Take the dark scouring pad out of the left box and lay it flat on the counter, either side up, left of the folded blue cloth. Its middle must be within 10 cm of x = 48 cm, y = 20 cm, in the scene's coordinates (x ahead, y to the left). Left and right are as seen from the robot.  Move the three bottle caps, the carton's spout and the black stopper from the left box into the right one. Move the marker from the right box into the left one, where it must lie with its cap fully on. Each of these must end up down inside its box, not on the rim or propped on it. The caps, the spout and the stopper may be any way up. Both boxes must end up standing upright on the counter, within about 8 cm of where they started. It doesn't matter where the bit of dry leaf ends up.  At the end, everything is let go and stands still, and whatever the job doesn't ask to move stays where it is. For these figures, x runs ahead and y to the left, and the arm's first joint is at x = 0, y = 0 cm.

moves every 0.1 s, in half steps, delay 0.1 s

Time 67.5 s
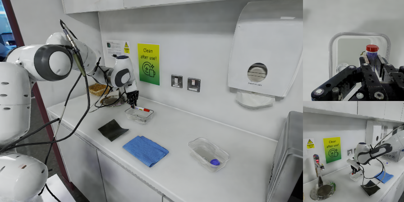C525 R472626495510597522548476584017e413525381

R507538505
R505532505
R504532503
R504532503
R504532501
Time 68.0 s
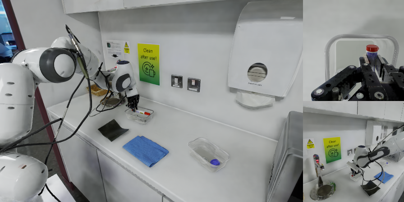C525 R473632496511597522548475584017e414528384

R504530501
R504530501
R502528500
R502522500
R502516502
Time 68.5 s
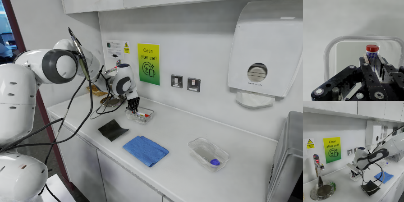C525 R473636496511597522548475584017e415529385

R502512502500502498514
R502510502500502498507
R502510500500502498507
R502510500
R502508500
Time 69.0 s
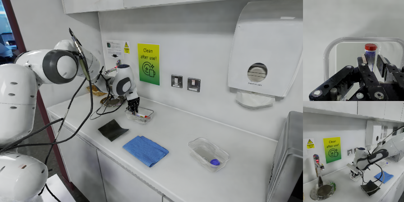C525 R473637496511597522548475584024e415529385

R502506500
hold
hold
hold
hold
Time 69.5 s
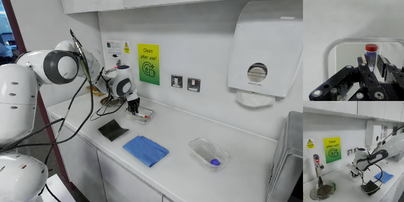C525 R474638496512597522549475584024e415530386

hold
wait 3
R500466500
R500432500
R498426498498484500500
R495434491492468499500
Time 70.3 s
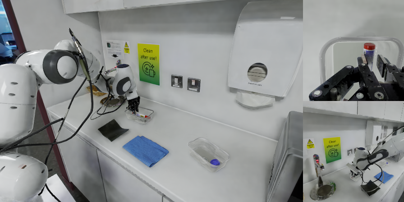C525 R474634497513596523548473584024e415529385

R494450487488454500500
R496462485488446500500
R500470486488442500500
R500472488488442500500
R498472488488442500500
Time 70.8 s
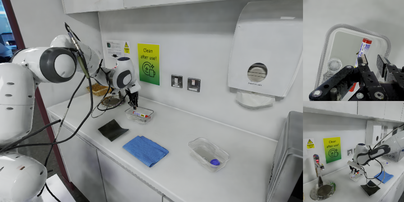C525 R474627497510597522524476594024e415527382

R496472487488440502500
R496474487488440502500
R496474487488440502500
R498478486488440502500
R498480486488440502500
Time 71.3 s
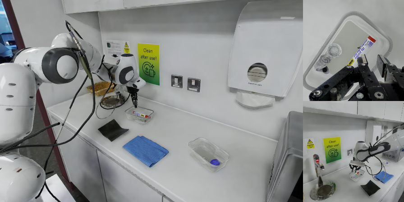C525 R474623496506598518490482598024e417527381

R500484486488440502522
R502486486488440500522
R504488486488440500519
R506492487488440500510
R508496487488440500500
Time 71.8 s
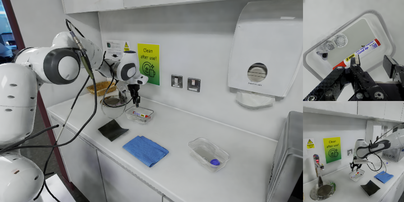C525 R474620493502599514457489589045e419527380

R508498487488440500500
R508498487488440500500
R508500485488440500500
R510500485488440500500
R510500483488440500500
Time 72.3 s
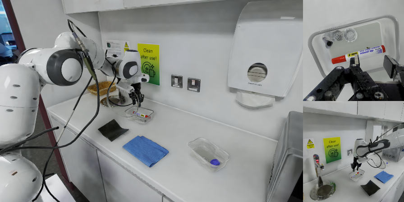C525 R475620490501600508429495570046e421528381

R510502483488440500500
R510502483490442503500
R508502487492454503500
R508502487492458503500
R508502485490456501500
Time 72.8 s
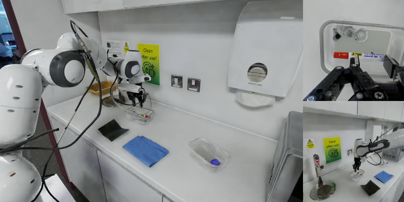C525 R477621487501600503411499545046e422529381

R506502487490460503500
R503500490494470503500
R503498494495480503500
R503498496495488503500
R501496496495490503500
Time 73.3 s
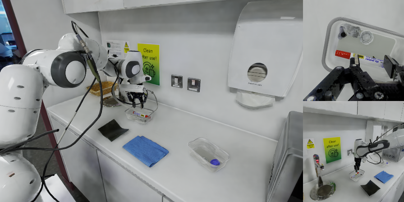C525 R478622486502600501405502531046e423529381

R500496498495492503500
R498496498497492506500
R500498498497494504500
hold
hold
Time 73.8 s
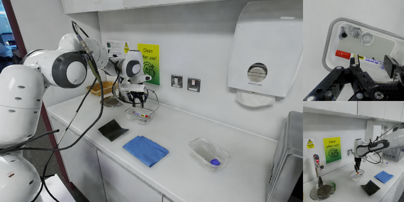C525 R478621485501600499404501527046e424530381

hold
hold
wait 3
R497522494
R494546485
R494566485
